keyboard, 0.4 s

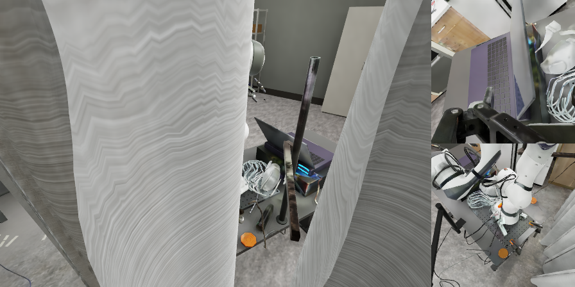R 189 423 1068, 70 62 -37, -71 56 -42, 87. Camera 805, 0 52 86, 100 0 0

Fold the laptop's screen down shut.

> d16 f20 s21 l1 x1
